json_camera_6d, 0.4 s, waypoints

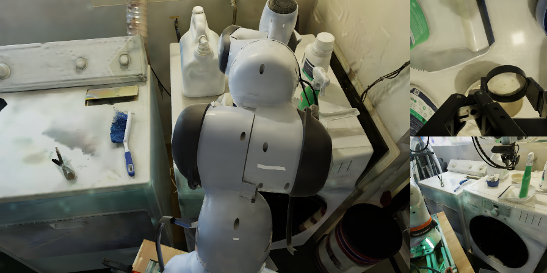R 194 -182 1016, 5 36 93, -98 -15 11, 49. Camera 979, -1 -61 -80
{"arm": {"position": [0.194, -0.182, 1.016], "rotation": [-0.176, 0.919, -0.352, -0.983, -0.148, 0.106], "gripper": 0.049}}

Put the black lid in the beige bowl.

{"arm": {"position": [0.214, -0.255, 1.154], "rotation": [-0.154, 0.914, -0.374, -0.987, -0.125, 0.102], "gripper": 0.009}}
